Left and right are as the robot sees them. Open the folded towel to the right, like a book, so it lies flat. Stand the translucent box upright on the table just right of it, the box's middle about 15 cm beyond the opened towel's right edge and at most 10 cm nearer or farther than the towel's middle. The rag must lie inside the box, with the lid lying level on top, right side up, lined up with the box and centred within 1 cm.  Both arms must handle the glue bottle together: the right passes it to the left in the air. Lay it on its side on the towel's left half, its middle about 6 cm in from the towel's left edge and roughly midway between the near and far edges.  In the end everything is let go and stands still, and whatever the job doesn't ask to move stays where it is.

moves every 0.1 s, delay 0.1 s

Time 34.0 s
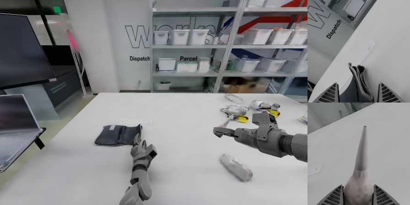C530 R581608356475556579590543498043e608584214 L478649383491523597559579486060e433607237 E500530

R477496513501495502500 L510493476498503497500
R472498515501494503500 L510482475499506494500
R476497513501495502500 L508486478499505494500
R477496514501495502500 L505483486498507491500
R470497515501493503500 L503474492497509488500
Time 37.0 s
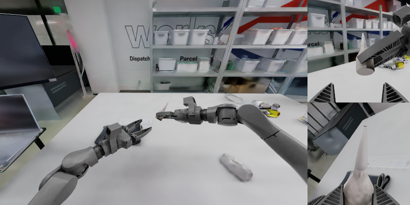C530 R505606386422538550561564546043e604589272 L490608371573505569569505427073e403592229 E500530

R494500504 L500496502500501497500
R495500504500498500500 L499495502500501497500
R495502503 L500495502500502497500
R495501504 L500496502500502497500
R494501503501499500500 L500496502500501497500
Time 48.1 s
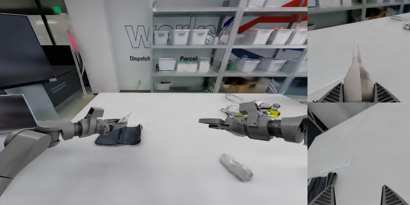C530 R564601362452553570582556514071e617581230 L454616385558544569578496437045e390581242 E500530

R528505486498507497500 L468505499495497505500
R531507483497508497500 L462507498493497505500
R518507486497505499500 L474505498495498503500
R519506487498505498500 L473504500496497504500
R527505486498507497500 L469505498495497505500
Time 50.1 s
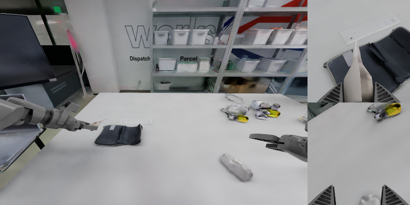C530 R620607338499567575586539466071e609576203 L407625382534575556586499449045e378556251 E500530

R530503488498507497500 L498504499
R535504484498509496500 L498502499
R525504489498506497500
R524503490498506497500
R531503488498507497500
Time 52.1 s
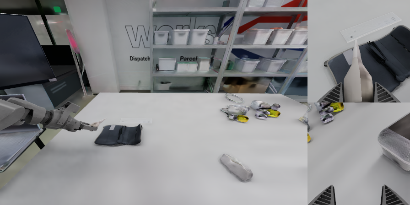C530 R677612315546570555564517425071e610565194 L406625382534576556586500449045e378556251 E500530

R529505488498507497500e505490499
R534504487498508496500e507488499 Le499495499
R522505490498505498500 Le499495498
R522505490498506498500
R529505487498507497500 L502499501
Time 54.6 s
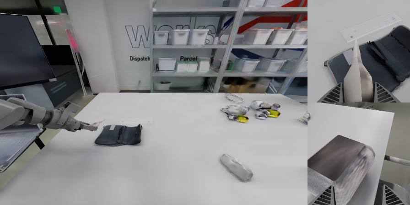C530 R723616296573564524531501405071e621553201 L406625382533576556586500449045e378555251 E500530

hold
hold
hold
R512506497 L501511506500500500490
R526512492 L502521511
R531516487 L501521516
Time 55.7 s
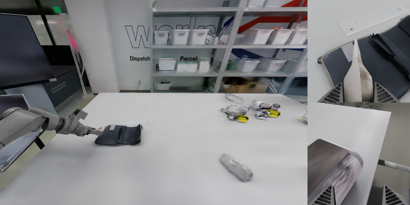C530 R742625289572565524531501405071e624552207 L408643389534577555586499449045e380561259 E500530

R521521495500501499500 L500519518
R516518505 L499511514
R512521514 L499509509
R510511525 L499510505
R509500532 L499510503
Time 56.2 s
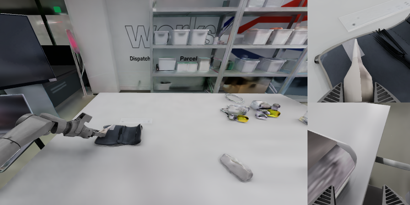C530 R750637289573565523530500404071e626556216 L409652394534576555586499449045e383565264 E500530

R507496534 L499505502
R506497533 L499501502
R506497533 L498499502501500500514
R507496534 L498499502
R506494524e500508521 L498500501500500500522
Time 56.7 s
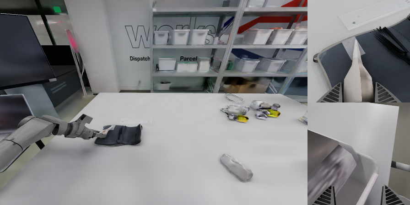C530 R752639303573565523530500404071e629558229 L409654394534576556586499449051e384566265 E500530

R504491514e499508509 L499500501500500501514
R499499502 L499499501500500501508
hold
hold
R500502498
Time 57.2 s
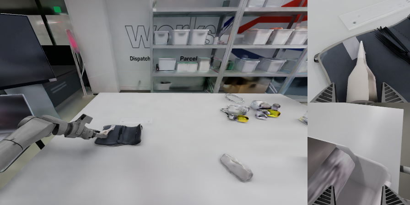C530 R754636308573564524530502405071e629559234 L409654395534576556586499449068e384566264 E500530

R500502498
R492506493 L496488493
R484509488 L492476486
R488516488 L490469482
R497521491 L491472479
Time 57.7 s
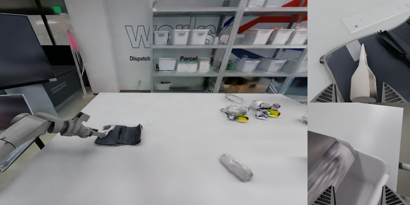C530 R750639306573564524530501405071e628560230 L406647392533576557586500449068e382563261 E500530

R502517498e495515505 L492471480
R504511503e495515508 L493473481
R501511504 L495480485
R501504502501500500484 L497484488
R501498501501500499484 L498483491
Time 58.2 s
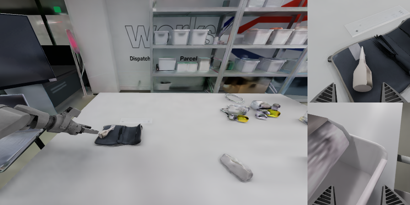C530 R750647304573565523530500405067e626565231 L402634385533576556586500449068e378556253 E500530

R501498499500500499493 L498484492
R501498499 L499487493
R501498499 L500490494
R501498500 L501491496
R501498499e497506500 L501492497
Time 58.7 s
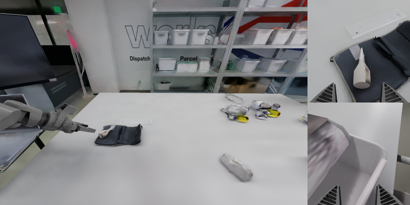C530 R750647304573564523530500405054e626565230 L400628382533576556586500449068e377553251 E500530

R501498500e497506500 L501491497
R499501501 L500492497
L501494498
R500500498501500500483 L502496499
R499500496501500500483 L502497500
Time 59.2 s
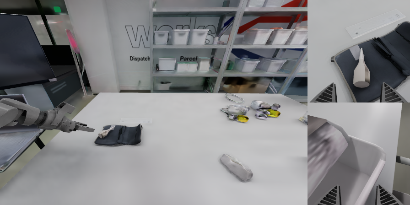C530 R750647303573564523530500405049e625567230 L400626381533576556586500449068e377552250 E500530

R500499497500500500488 L502497500
R500499499 L502497500
L501497500
hold
hold
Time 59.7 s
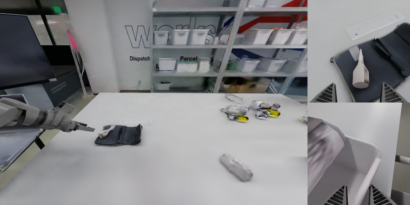C530 R750647303573564524530500405033e625567229 L400625381533576556586500449068e377552250 E500530

hold
R500500500500500500495
R500500500500500500495
hold
hold
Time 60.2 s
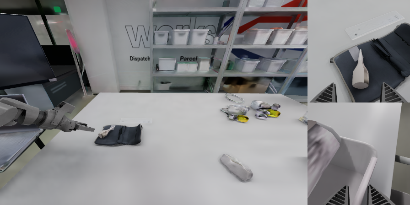C530 R750647302573564524530500405027e625567229 L400625381533576556586500449068e377552250 E500530

hold
hold
R500500500500500500495
R500500500500500500495
hold
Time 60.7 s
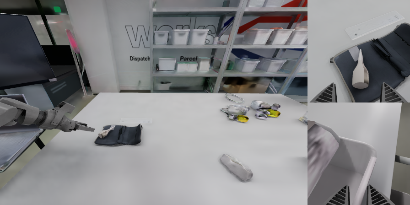C530 R750647302573564523530500405024e625567229 L400625381533576556586500449068e377552250 E500530

hold
hold
hold
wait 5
R500500500500500500491
R500500500500500500491
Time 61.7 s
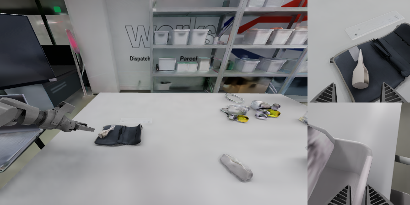C530 R750647302573564523530500405022e625567229 L400625381533576556586500449068e377552250 E500530

R500500500500500500494
hold
hold
hold
hold
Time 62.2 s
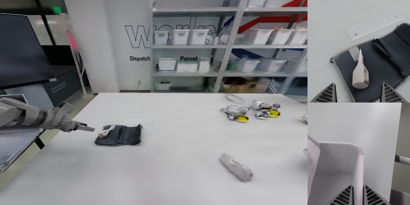C530 R750647302573564523530500405014e625567229 L400625381533576556586500449068e377552250 E500530

hold
hold
hold
hold
R500500500500500500487
R500500500500500500487
R500500500500500500488
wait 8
R500485500 L504500498502502501500
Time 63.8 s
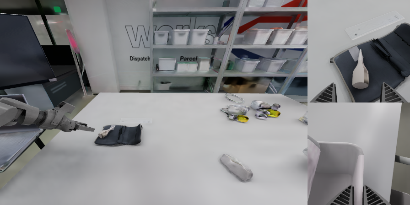C530 R750647302573564523530500405013e625566229 L400625381533576556586500449068e377552249 E500530

R500470500 L509500497504504502500
R499478498 L508503497504503503500
R497481496 L508504497504503503500
R497472498 L508502497505504504500
R497477500 L506502498504504503500
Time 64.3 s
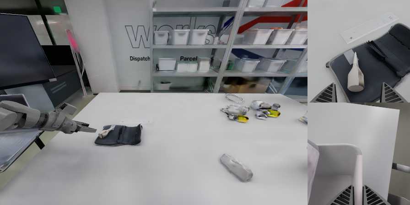C530 R750633303574563524530501405012e627562226 L405625379534574558583506444068e377554245 E500530

R485487504500496501490 L506503498504503503500
R476485511500494501490 L507501498504504503500
R476487509499494500490 L507502498504504503500
R474495510499493500490 L506501498504503503500
R470500513499492500490 L507501498504503503500
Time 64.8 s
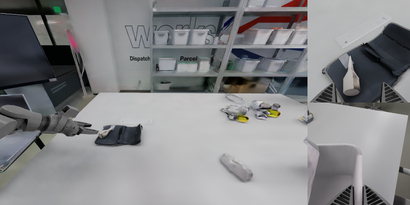C530 R743625307571564529536501407012e626559220 L408625378535572560579512440068e378556242 E500530

R467501515500491500490 L507501498504503503500
R478500510500494500490e494506489 L504501499503502503500
R478500510500494500490e494506491 L503501499503502503500
R472498515501493500490 L504500500504503503500
R467498518501491500490 L506500499505503503500
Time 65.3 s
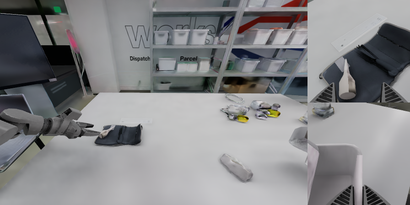C530 R727625314566564538549501413012e624560213 L412626376535570562575519437068e378558238 E500530

R478499511500494499490 L504500500504502502500
R478499511500494499490 L504501499503502502505
R472499515500493500490 L505500499504503503505
R467500518500491500490 L506499499504504503500
R477499512500494500490 L504500499503502502500
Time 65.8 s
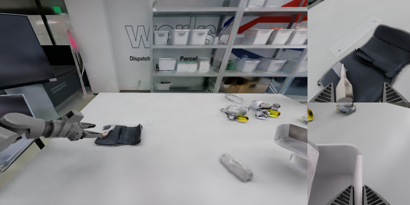C530 R713625322561564547560501420012e622560209 L416626375536567564571525434072e379559235 E500530

R478499511500494500490 L504500499503502503500
R472499514500492500490 L505500499504503503500
R467499517500491500490 L506499499505504503500
R478499512500494499490 L504499500504502502500
R478499512500494499490 L504500500503502502500
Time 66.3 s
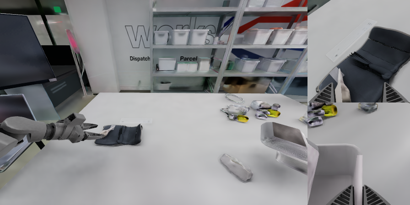C530 R699625329554564554570501428012e621560206 L419626374537565566567531432072e379560232 E500530

R471501515500492500490 L505499499504503503500
R466501518500491500490 L507500499504503503500
R476502511500494500490 L505500499503502502500
R475502511500494500490 L504500499504502503500
R470502514500492500490 L506500498504503503500
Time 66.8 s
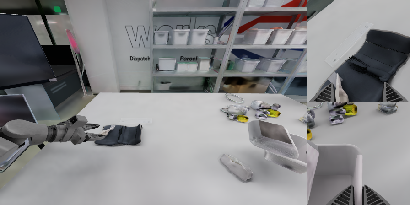C530 R687624336548564560578500437012e621559205 L422626373538563568562537431072e380560230 E500530

R465501518500491500490 L508500498504504503500
R476501513500494500490e499504502 L505500499503503502500
R475501513500493500490e500504503 L505501499503502502500
R470500516500492500490 L506501498504503503500
R465500518500491501490 L509501497504504503500
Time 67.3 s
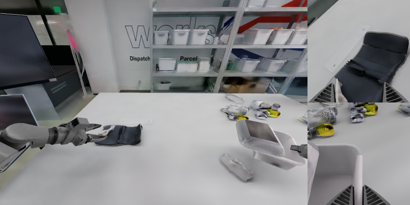C530 R675625341541564565584500446012e621559205 L424625372539561569558542430072e380561228 E500530

R475500514500493500490 L507502498503502502500
R475501513500493500490 L507502498503502502505
R469502515500492500490 L509503497503503502505
R464501518500491500490 L511504496503504502500
R475501513500493500490 L508504497503503502500
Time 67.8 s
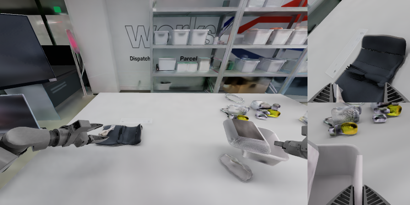C530 R659625350531564570591501459012e622559207 L427625372539559571553549430076e381561226 E500530

R475500513500493500490 L508504497503503502500
R470501515500492500490 L510504496503504502500
R464501518500491500490 L512503495503504503500
R475499514500494500490 L508503496502503502500
R474498515500493500490 L509504496503503501500
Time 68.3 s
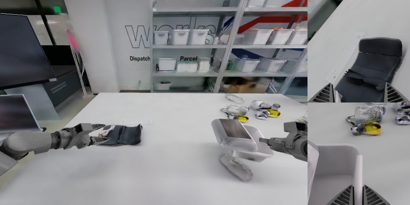C530 R645625356522564574596501471012e624558211 L431625370541557572547554430076e381561224 E500530

R469500516500492500490 L509504497503503502500
R464501518500490500490e503503514 L510505496503503503500
R474499514501493500490e502504510 L508503497503503502500
R475497515501494500490 L509503496503504502500
R470498517500492500490 L509504496503503502500
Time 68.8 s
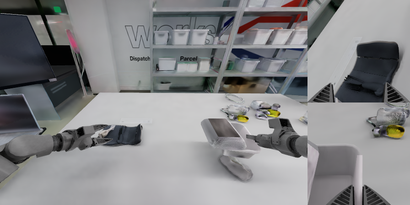C530 R632626363513564575599501483012e625558216 L434625369543554573541560431076e382561223 E500530

R464497520501491500490 L510505495503503502500
R475499514501494500490 L509504496502503502500
R475498515501493500490 L509503496502503502500
R470498518500492500490 L511503496503504502500
R466498519500491500490 L512503495504505502500
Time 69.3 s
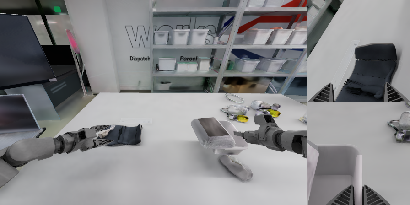C530 R618626370503564576600500496012e628557223 L437625368544552573536564432076e382561222 E500530

R475497514501494501490e502503515 L508504497503503502500
R475498514501494501490e501504515 L507505497502502502500
R472497518501492500490 L510504496503503502500
R467496521501491499490 L512502495504504502500
R477496516501494499490 L509503495502503502500
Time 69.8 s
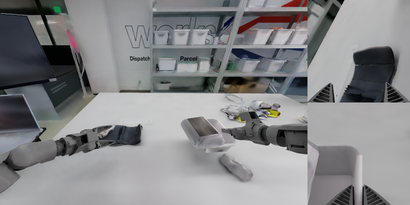C530 R603626377492565576600501509012e629556232 L440625367546550574530569435076e382561222 E500530

R475496515501494500490e501501518 L509504496502503502505
R470498517500492501490e501500522 L511503496503504502505
R467492523501491501490 L512503495504505502500
R478490519502494500490 L508504496502503502500
R476494516502494500490 L508504496502503502500
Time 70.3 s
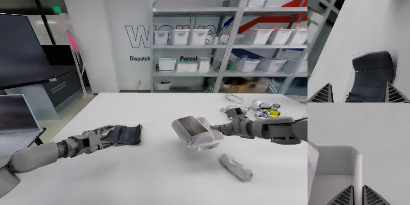C530 R589626384483565574598501522012e630554243 L444625366548547574525574437080e382561222 E500530

R470498517501492501490e500499524 L510504495503503502500
R466494521501491500490 L511504494503504502500
R475479526504493500490 L508504495502503502500
R471471533505492500490e494520527 L508504496503503502500
R468474534505492500490e487537528 L511504495503504502500
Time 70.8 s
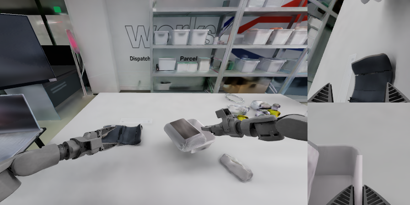C530 R577631387474567570594502533012e630555252 L447625365549546574519577440080e382561221 E500530

R462476533505491501490 L511504495503504502500
R471480524503494502490 L508504496502503502500
R475487520502494501490e483526522 L509504495502503502500
R471494519501492501490e479527525 L510504495503504502500
R463498518500492502490 L512504494504505502500
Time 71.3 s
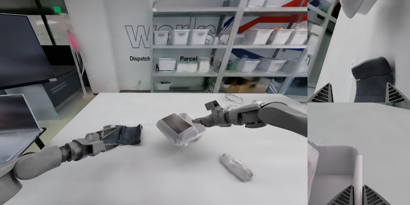C530 R563626397465565568589500546012e623569264 L450625364551544574513581443080e382561222 E500530

R474494516501495501490 L509504496502503502500
R475492517502494501490 L509503496502503502500
R471496517501492500490 L510503496503504503500
R466495519500491501490 L512503495504504503500
R475491517501494501490 L509503496502503502500
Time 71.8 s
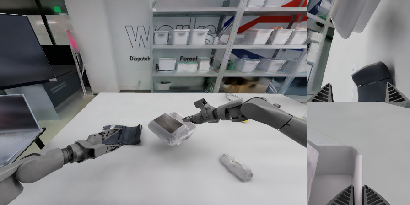C530 R548627404456565562582501557012e615576275 L453626363553542573507584447080e382561222 E500530

R476492517501495501490 L510502495502503501500
R471498517501493500490 L512502494503504502500
R465497519501491501490 L513503494504505502500
R475493516501494501490 L510503495502504501500
R480503514501495501490 L510503495503504502505
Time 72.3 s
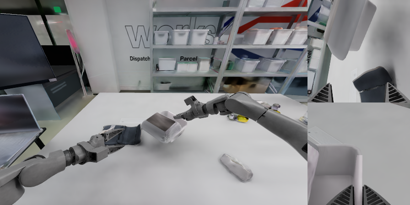C530 R535627411449565556575501567012e607577287 L457626361556540573502587451080e382561223 E500530

R480519512501495500490 L513502495504505503505
R483517509501496501490 L512503495503504503500
R490518506 L512502495504504503500
R497529503 L515502494505506503500
R498525499e491512496 L513502494503505502500
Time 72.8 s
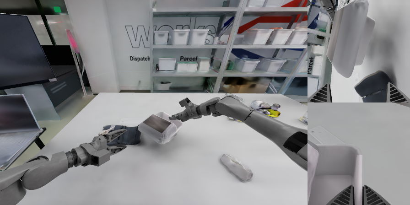C530 R528635415445564554571500571012e602579291 L461626360558538572494590457084e382561224 E500530

R498518499e492510497 L511502495504504502500
R498516500 L514502494505505503500
R499517499 L517502493505507504500
R498516498 L517502493506507504500
R498509499500500500514 L517503493506507504500e502505503
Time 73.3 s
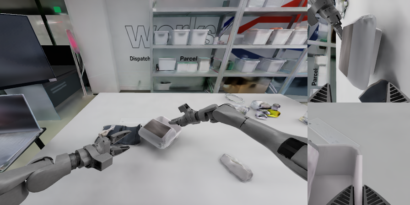C530 R528644415445564554571501571012e599583289 L466626358562536570486593465084e381562226 E500530

R499506499499500500508 L516503493506506504500
R500505498499500499526 L516501494506506504505
R500503498500500499518 L517501493505506503505
R507488496500500500511 L513501494503505502500
R514476494 L507501496
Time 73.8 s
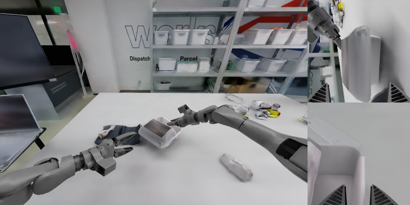C530 R528645415445564554571501571037e599583289 L472627356566534568477594476088e382563227 E500530

R516474495 L505502497
R519483487500500499507 L504502497
R525488479499501499507 L504503496
R528494476 L503503496
R528500474498502499508 L503502497
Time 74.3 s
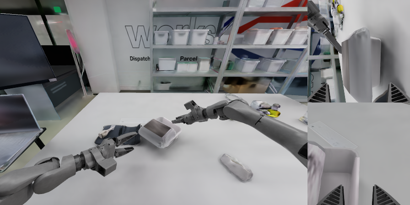C530 R537635409446564554571500570044e608579284 L473626356566534567476594477088e381563228 E500530

R528503473498502499508e520496472 L501502499
R528505471499502499505e519495470
R517509477
R517508477498501499509
R522501476499502500508
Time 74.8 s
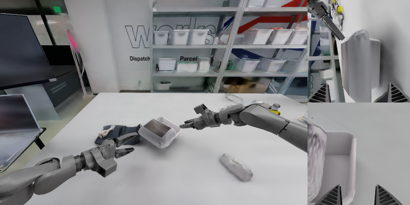C530 R549636398448566555573501568053e617576272 L474627355567534566476594477088e382563228 E500530

R527502473499502499505
R518506479
R518506479498501499509
R522502476499501500508e510489474
R528504472499502499505e511487469
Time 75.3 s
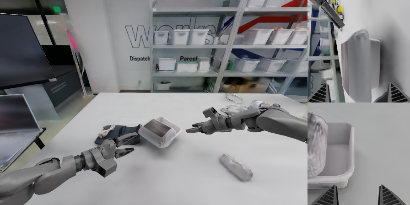C530 R560634389450566556575500566064e624568261 L474627355567534566476594477088e382563228 E500530

R516514473497501499500
R514515472496500500508
R521505474498501500508e504493474
R527508468497502499505e500503467
R515520469495501500500
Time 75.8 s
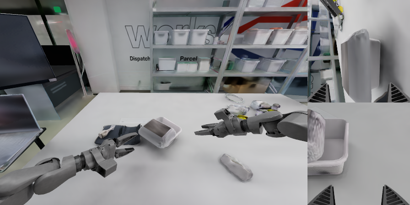C530 R571632380452566558576499565073e628563249 L474627355567534566476594477088e382563228 E500530

R514519469495501500509
R522507473498502499508e494513471
R525511467497502499505e491516466
R514511475497502501500
R515507478498501501509
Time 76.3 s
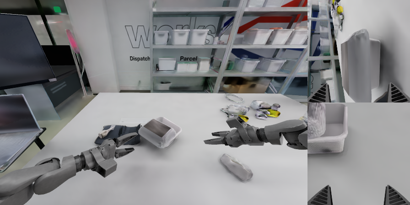C530 R581636367455569556578500563081e626568236 L474627355567534566476594477088e382563228 E500530

R521503475499501500508
R525505471498502500505
R515506478
R516505479499501500508
R521501477500501499508
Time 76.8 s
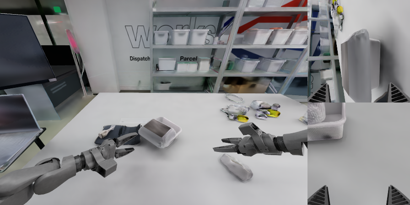C530 R591637357456571556579501561091e624568226 L474627355567534566476594477088e382563228 E500530

R525503472499502499505
R515504480
R516504480499502500509
R522501478499501500509
R526502473499502500505
